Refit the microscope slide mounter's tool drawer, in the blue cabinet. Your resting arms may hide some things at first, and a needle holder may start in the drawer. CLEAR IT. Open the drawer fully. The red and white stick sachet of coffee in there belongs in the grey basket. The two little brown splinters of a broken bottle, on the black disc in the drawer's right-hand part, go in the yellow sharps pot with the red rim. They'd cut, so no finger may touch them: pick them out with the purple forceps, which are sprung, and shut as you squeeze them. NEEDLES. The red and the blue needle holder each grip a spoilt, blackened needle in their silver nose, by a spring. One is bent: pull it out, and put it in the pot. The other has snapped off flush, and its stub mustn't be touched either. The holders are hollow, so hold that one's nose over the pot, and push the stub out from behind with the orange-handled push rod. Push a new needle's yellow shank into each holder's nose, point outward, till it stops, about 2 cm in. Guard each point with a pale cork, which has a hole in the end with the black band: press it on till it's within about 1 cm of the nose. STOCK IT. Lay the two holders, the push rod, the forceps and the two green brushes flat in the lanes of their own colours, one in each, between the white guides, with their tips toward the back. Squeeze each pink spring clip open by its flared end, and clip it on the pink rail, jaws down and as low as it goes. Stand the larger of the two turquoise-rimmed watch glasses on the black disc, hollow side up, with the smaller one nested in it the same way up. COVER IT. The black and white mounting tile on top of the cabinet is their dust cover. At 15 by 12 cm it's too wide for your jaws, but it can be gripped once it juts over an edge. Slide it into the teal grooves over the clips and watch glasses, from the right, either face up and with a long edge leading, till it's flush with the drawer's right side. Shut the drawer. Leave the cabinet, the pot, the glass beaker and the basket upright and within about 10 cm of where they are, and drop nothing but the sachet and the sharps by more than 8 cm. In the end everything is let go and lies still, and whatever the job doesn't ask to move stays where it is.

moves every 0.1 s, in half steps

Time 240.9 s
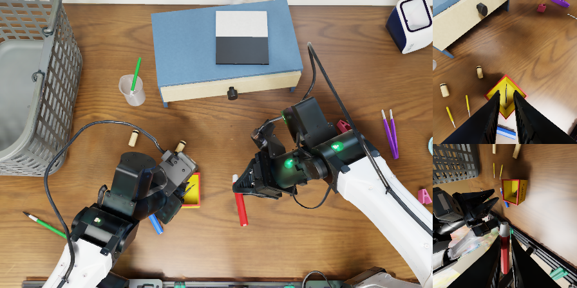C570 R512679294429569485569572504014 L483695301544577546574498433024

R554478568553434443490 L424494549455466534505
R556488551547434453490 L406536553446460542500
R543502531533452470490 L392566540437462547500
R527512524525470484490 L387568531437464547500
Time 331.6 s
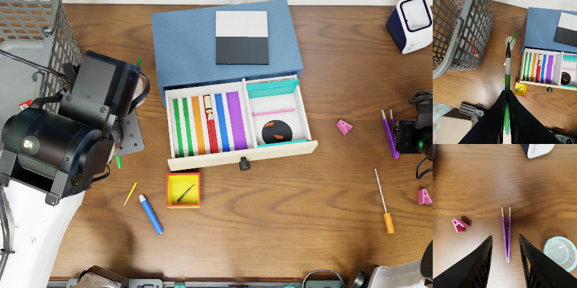C570 R609706334499579561600500502039 L463644310486589543597504524007

L619542564498514505494
L594566566491508509494
L578586569486506512494
L548606569484502516494
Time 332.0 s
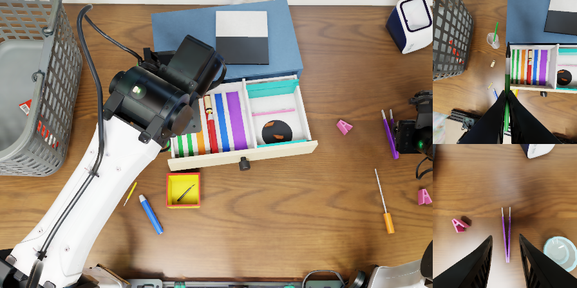C570 R609706334499579561600500502039 L481659322483591537598511517007

L528622562480500518494
L505634550475498521494
L494638542475500521494
L487616530479500516494
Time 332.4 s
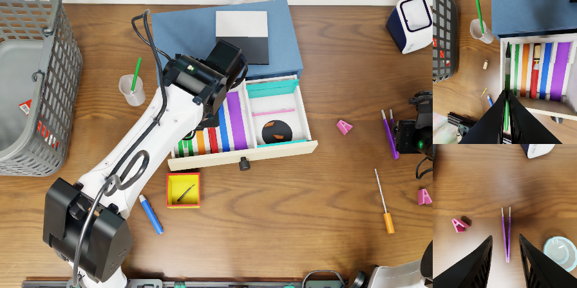C570 R609706334499579561600500502039 L484684330473594523596524515007

L482590521483500514494
L486542512491502508494
L490512510
L491494508
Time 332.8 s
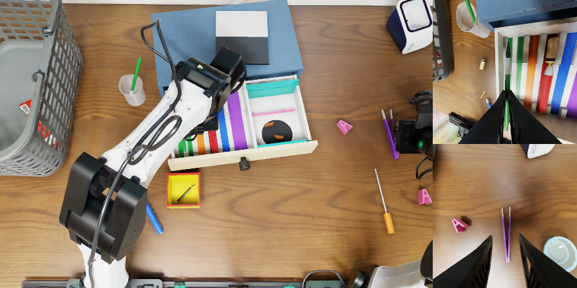C570 R609706334499579561600500502039 L483694331469594516595529513007

L493490508
L492490507
L492490507
L494490506
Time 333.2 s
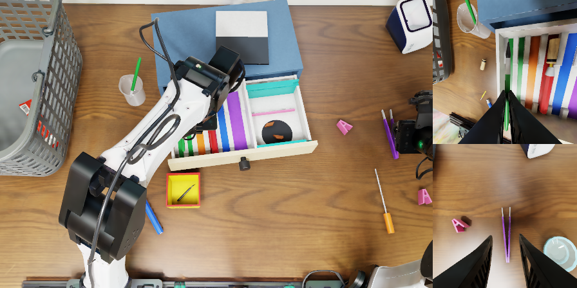C570 R609706334499579561600500502039 L482694332469594516595530512007

L496490505
L500492504
L502492503
L502492503
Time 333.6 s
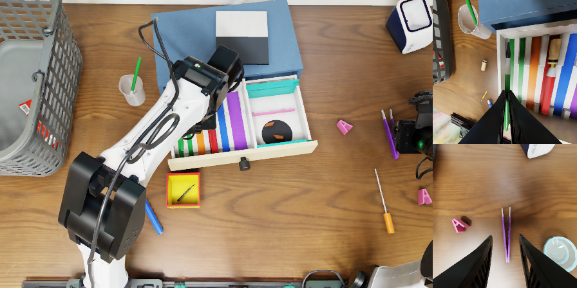C570 R609706334499579561600500502039 L482694332468593516595530512007

L502492503
L502492503
L502492503
L502492503
L502492503
L502492503
L502492503
L501494502
L501494502
L500496500
